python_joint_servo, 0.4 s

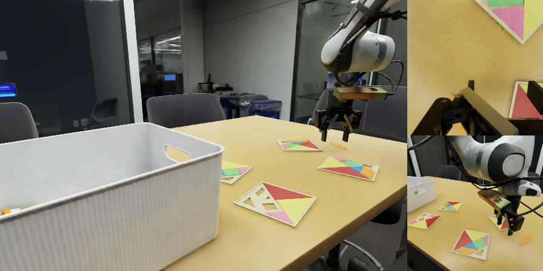R joints -38 14 15 -127 -5 142 9, 510 -212 45, 1 2 -100, 48 88 2, 68. Camera 26 535 273, 86 -45 -26, -47 -88 -2
arm.servo_j([-0.664, 0.249, 0.264, -2.213, -0.088, 2.470, 0.155])
arm.gripper.move(0.068)

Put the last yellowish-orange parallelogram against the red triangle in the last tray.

arm.servo_j([-0.657, 0.388, 0.203, -2.036, -0.135, 2.427, 0.248])
arm.gripper.move(0.067)
